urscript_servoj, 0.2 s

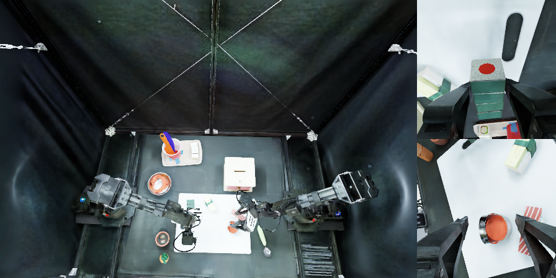R joints 11 -14 59 44 -5 -3, -64 -119 100, -9 74 -67, 84 -31 -45, 60. L joints -13 14 15 14 65 67, -34 89 66, 23 2 -97, -4 100 1, 37. Camera -225 9 1221, 46 0 -89, 2 -100 1
servoj([0.1984, -0.2461, 1.0263, 0.7764, -0.0813, -0.0548]) # right
rq_move(0) # right
servoj([-0.2308, 0.2525, 0.2547, 0.2414, 1.1272, 1.1710]) # left
rq_move(100) # left

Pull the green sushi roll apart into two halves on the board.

servoj([0.0066, -0.1800, 0.7906, 0.6721, 0.2765, 0.2996]) # right
servoj([-0.3523, 0.3158, 0.1289, 0.2353, 1.1850, 1.1493]) # left
rq_move(255) # left
